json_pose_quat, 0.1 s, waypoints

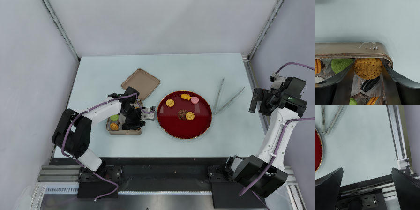R 225 -424 229, 55 -15 -82, -26 -97 0, 85. L 245 140 56, -2 -40 -92, -100 2 1, 47. Camera -175 0 967, 51 3 -86, 1 -100 -3
{"right": {"position": [0.225, -0.424, 0.229], "rotation": [0.041, 0.947, -0.124, 0.295], "gripper": 0.085}, "left": {"position": [0.245, 0.140, 0.056], "rotation": [0.149, 0.686, -0.699, 0.140], "gripper": 0.047}}

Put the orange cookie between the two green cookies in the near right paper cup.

{"right": {"position": [0.225, -0.425, 0.228], "rotation": [0.039, 0.947, -0.120, 0.294]}, "left": {"position": [0.247, 0.140, 0.060], "rotation": [0.143, 0.684, -0.702, 0.141], "gripper": 0.052}}
